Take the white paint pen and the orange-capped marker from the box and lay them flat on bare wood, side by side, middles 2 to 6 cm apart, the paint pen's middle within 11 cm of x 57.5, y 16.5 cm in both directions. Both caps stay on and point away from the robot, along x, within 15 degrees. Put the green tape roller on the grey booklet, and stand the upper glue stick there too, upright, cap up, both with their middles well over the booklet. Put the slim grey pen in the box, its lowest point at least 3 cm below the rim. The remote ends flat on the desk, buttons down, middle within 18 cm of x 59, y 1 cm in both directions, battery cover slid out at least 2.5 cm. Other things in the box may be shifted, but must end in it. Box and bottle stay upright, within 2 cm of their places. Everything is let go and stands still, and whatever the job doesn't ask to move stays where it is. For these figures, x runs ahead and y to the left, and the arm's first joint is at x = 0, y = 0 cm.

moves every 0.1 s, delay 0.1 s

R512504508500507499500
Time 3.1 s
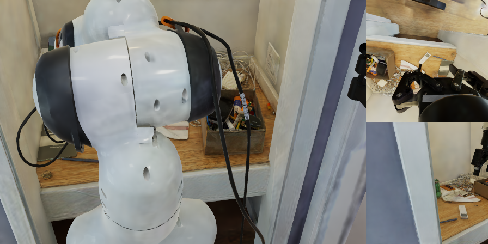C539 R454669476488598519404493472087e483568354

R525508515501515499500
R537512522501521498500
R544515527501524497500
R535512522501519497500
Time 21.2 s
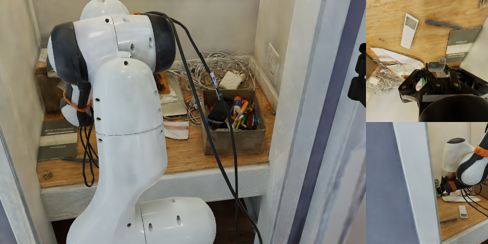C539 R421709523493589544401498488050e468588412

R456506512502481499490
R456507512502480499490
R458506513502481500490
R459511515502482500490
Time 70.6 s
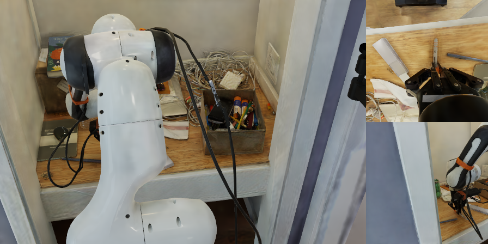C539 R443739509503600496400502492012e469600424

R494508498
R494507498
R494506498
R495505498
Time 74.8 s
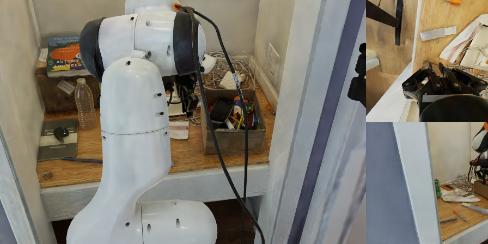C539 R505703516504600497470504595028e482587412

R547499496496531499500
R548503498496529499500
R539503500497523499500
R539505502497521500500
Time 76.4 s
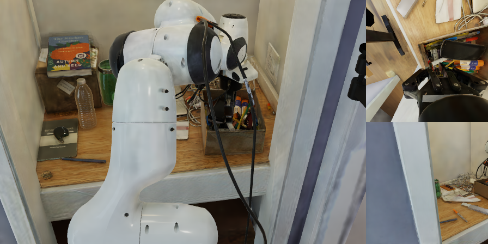C539 R538711519502600493521506598028e491598423

R510495497498507501500
R508495496498529499500
R505494496498551497500
R504493496498567495500
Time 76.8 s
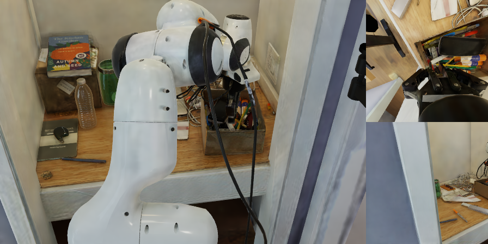C539 R540712519502600493541506591028e490600424

R501493496498574494500
R500493496499577494500
R500493495499579494500
R501493495498557496500
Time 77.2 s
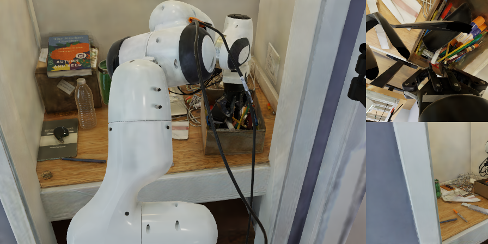C539 R539711520502600492595501532028e487601426

R502494494498534498500
R502494494498518500500
R502494494498510501500
R502493494498507501500
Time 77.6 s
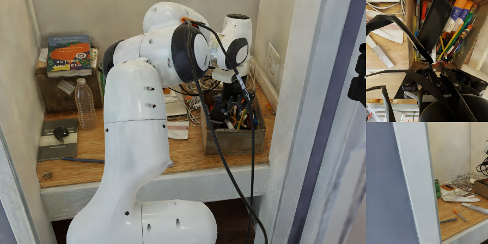C539 R540712520502600492599499515028e485602426

R501493494498506501500
R501493496499504501500
R500495497
R500497498
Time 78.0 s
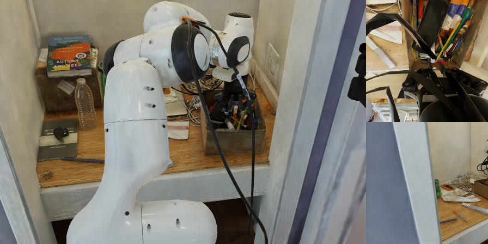C539 R540710519502600490599499510028e485602426

R499498498
R499498498
R499498498
R499498498
R499498498
R499499498
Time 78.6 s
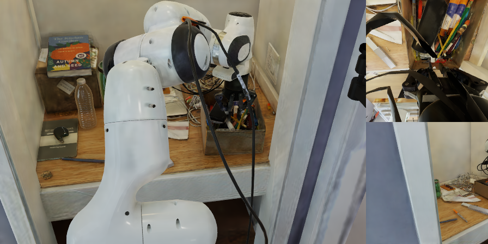C539 R540710519501600490600500510028e486602426

R499500498
R498501498
R498501498
R499501499
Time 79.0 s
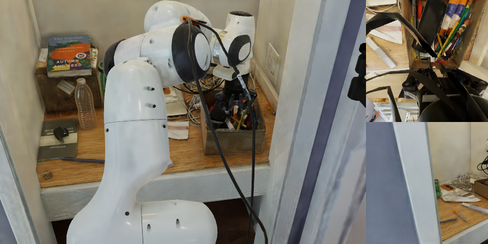C539 R540710519501600490600500509028e486601426

hold
hold
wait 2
R500510503500499499493
R500519506500498499493
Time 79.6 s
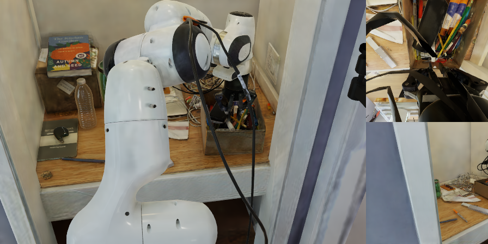C539 R539710518500600490600501509024e486601426

R500519506500498499495
R503523508
R505525510
R505525511
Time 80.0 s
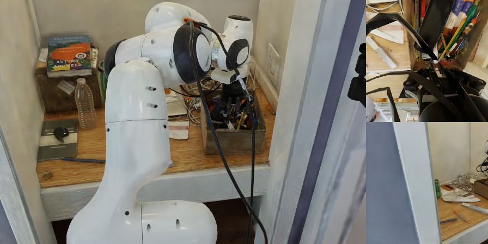C539 R538715518500599490599501510022e486603427

R506522511
R505519512
R505517513
R505516514
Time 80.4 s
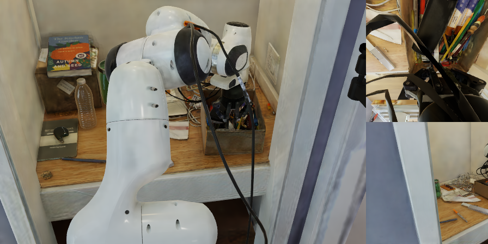C539 R538718518500599489599501510022e486604428

R505516515
R505516515
R505518514
R504517513
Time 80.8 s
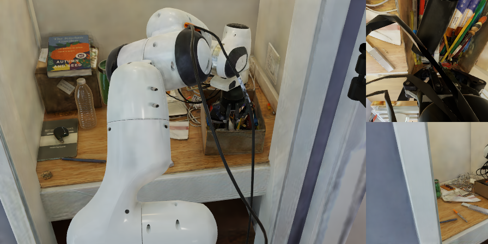C539 R538720519500599490599501510022e486606429

R504515513
R504512512
R505509512
R505508512
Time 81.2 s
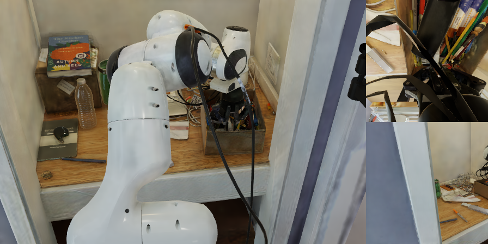C539 R538722520500599489599501510022e487607430

R505507512
R505507510
R504506506
R503504503
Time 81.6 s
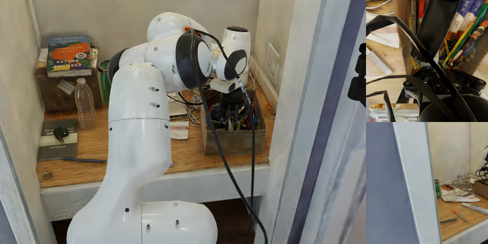C539 R539723522501600491599500511022e487609431

R502502501
R501501499
R501501497
R500501497
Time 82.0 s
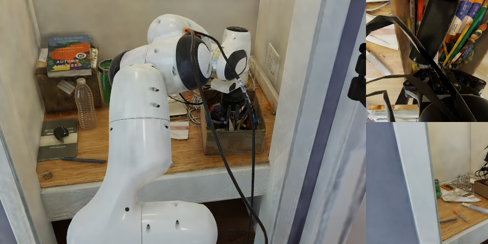C539 R539723523501600491599500511022e487610431

R500501497
R500501497
R500501497
R500501497
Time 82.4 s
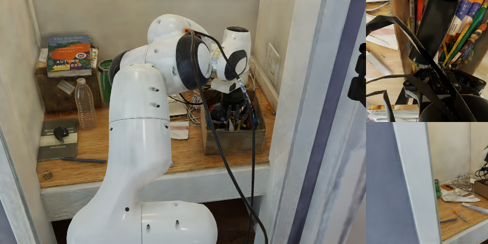C539 R539723523501600491599500511022e487610431

R499501497
R499501497
R499501497
R499501497
R499501497
R499501497499499500478
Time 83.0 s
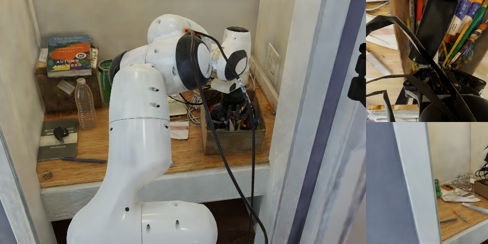C539 R539723523501600491599500511022e487610431

R499501497499499500478
R499501497499499500481
R499501497499500500483
R499501497499500500483
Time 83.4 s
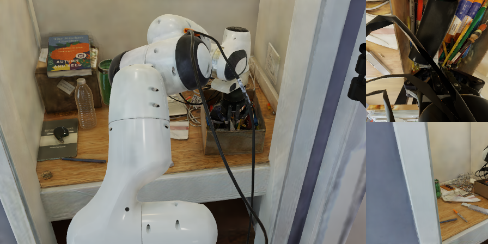C539 R540723523501600491599500512017e487610431

R499501497500500500483
R499501497
R499501497
R499501497
R499501497
R499495498494500500490
R499488498488500499490
R499479499481500498490
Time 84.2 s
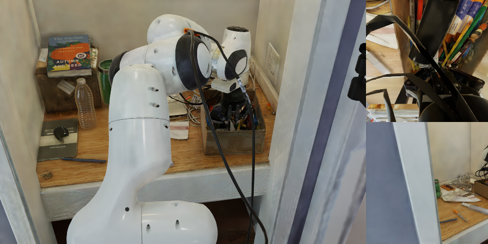C539 R538722521499599484599503512016e487613433

R502471504477500495490
R507462500481501494490
R512457493486501493490
R508449487495502495490
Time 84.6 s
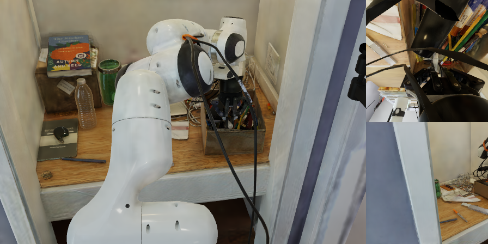C539 R537716518501594466599504514016e488617435

R502439485503502496490
R491434490509503498490
R479432494513502500490e475433462
R479448495511502500490e479446468
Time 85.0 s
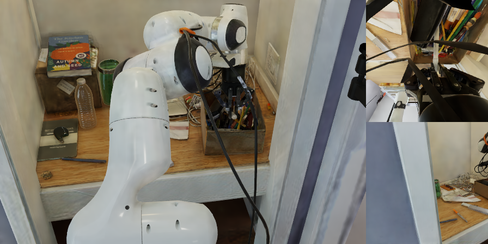C539 R538702517504595470599500513016e486611432

R482467494508502501490
R487484494505502501490
R494494496504502501490
R497495498503502501490
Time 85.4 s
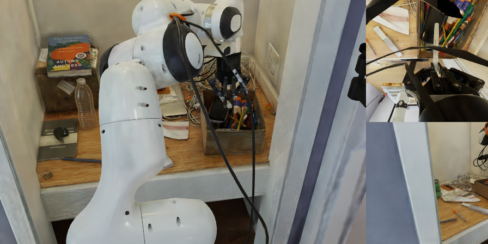C539 R535696516504597474599500513016e483603427

R498492499503502501490
R496490500503502501490
R495490501
R495493501
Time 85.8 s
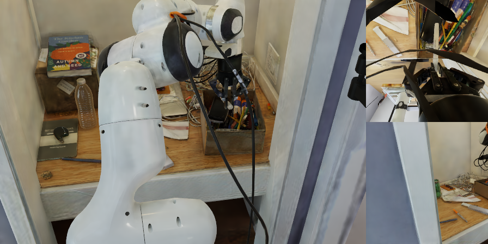C539 R535694516503597476599500513016e482601426

R497498501
R499502501
R501504501
R502503501
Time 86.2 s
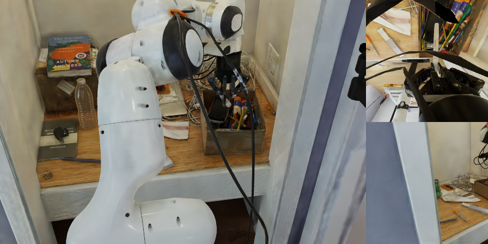C539 R533693515502597477599501512016e482600425

R503502501
R503501502
R503501502
R503501501
R503501501
R503501501
R503501501
R503501502
R502500502
R501499502
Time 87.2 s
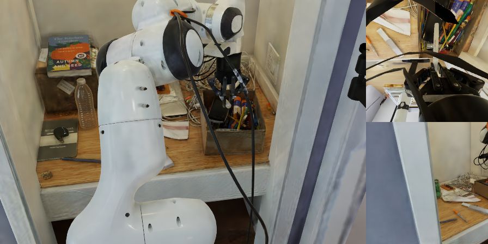C539 R534694515502597477599500511016e482600425

R501499502
hold
hold
hold
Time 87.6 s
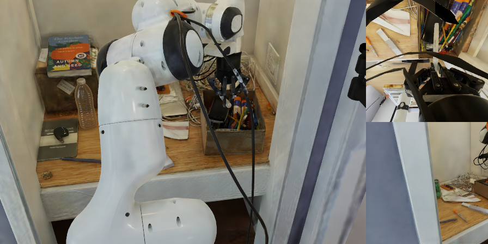C539 R534694516503597477599500511016e483600425

hold
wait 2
R499499498499477505490
R500499498498455510490
R499499498498437515490
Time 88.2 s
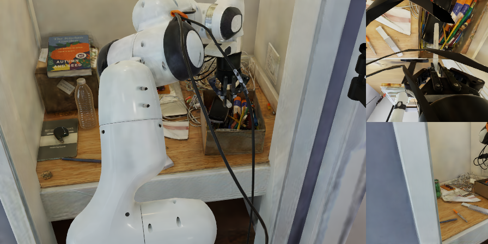C539 R534695516504597476593505536016e484601426

R499497498498430517490
R499495497498426518490
R498494498499425519490
R487495496501441515490
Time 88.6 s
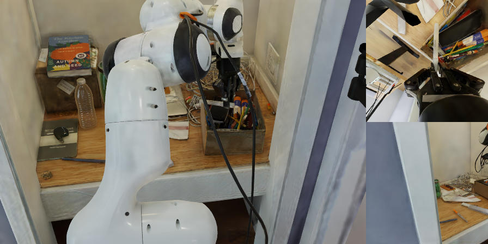C539 R534695517504597476544519587016e486600425

R476496495503457511490
R462499491505467509490
R452501486506470508490
R462500483505479506490
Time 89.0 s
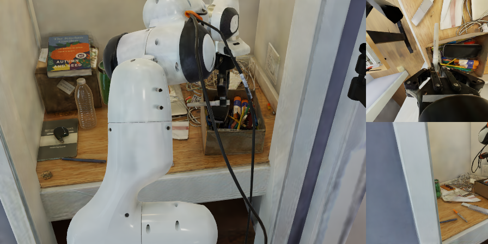C539 R527695519503598481514518597016e487597422

R460500480505479506490
R458501479505478506490
R468501480504482505490
R464502479504481505490
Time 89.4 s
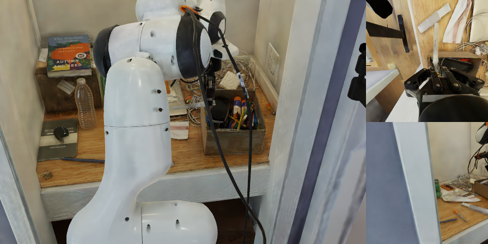C539 R516695517501599486494514599016e484591417

R461503479505478506490
R456505480505475506490
R452506480505473506490
R452507481505473506490
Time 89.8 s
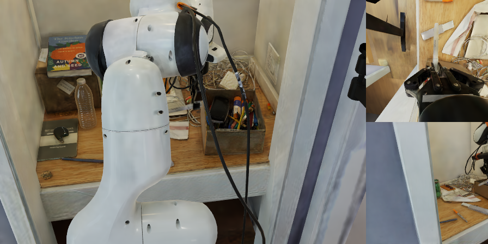C539 R505696516498599490473509596016e482588414

R454509482504472505490
R457511484504472505490
R459512486503472505490
R461514488502472504490
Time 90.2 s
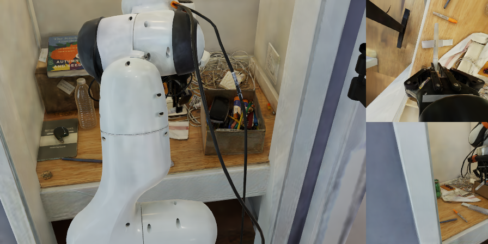C539 R491699515496600492447504585016e480586411

R463515489502472504490
R465517492501472503490
R466520494501472502490
R468523497500472501490
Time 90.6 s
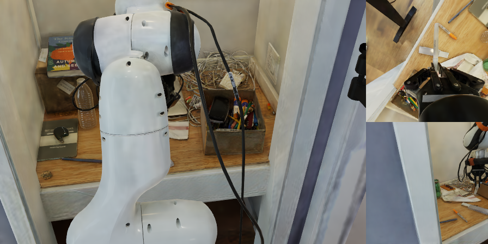C539 R479702515494599492426501568016e478586412

R470526499500471501490
R471527502499471500490
R472527505499471500490
R472529508500471500490
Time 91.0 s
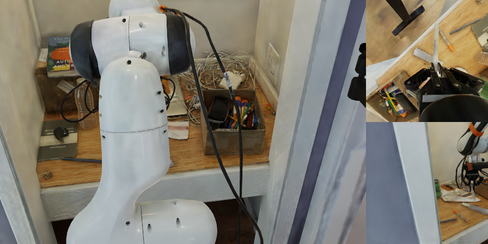C539 R468709515494599489409499542016e476590415

R472531508500471500490
R472535508500472499490
R471539508500472499490
R479532507500479499490
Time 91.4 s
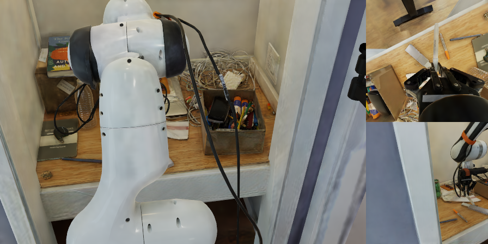C539 R459716517496599488402499519016e474594420

R482535506500482499490
R485537506500483499490
R486537506501484499490
R488537505501486499490
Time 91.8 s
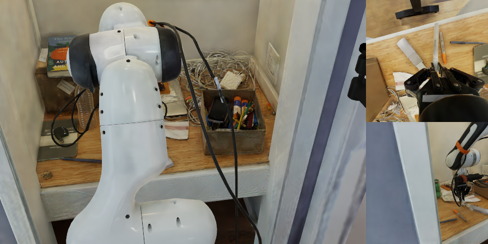C539 R453725518498599487400498504016e471600424

R490533503501489498490
R493529502500491498490
R495524502500493498490
R497519502501494499490
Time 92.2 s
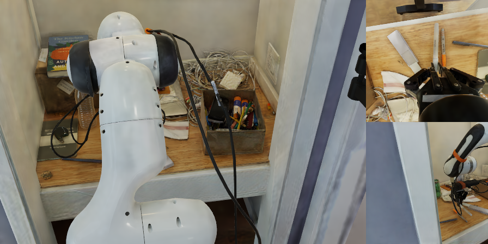C539 R450733519499599487400499497016e470605428

R499516501501495499490
R501515500501496499490
R501515499501496498490
R501515499501496498490
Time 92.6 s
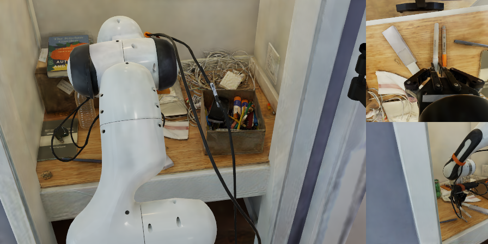C539 R450737520499599487400499495016e469608429

R501516498500496499490
R501513498500497499490
R501510498501497499490
R501508499501497499490
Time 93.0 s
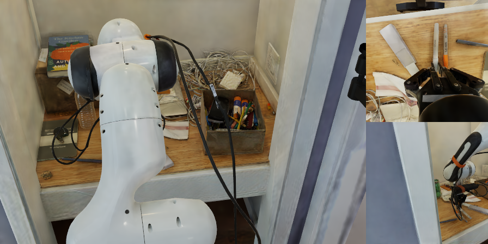C539 R450739520499599487400499495016e469609430

R501506498501497499490
R501506497500497499490
R502506497500497499490
R501505497
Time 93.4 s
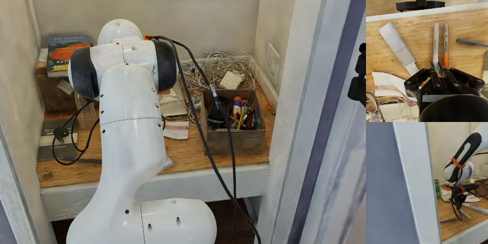C539 R450740520499599487400498493016e469609430

R502504498
R502502498
R502500499
R502500499
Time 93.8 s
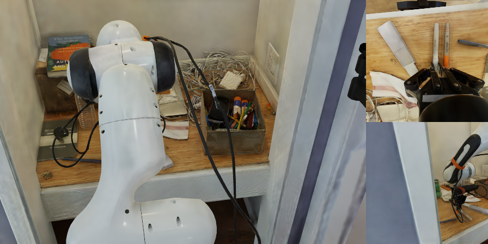C539 R450741520500599487400499492016e468610430

R502500499
R502500498
R502500498
R501500498
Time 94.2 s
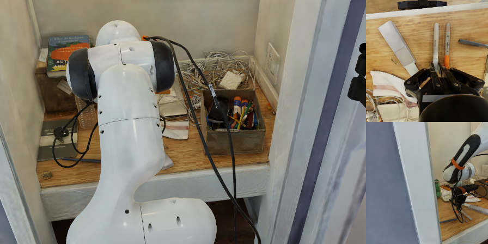C539 R450741520501599488400500492016e468610430

R500500498
R500500498
R500500498
R500500498
R500500498
R500500498
R500500498
R500500498
R500500498
R500500498
R500500498
R500500498500500500514
R500500499500500500509
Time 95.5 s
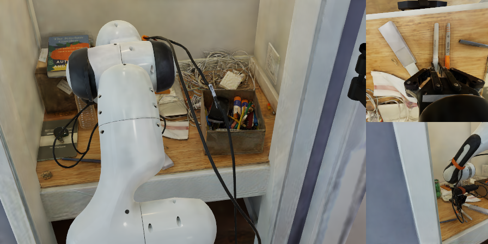C539 R450741520501599488400500492020e468609430

R499500499500500500509
hold
R498499501
R498499501
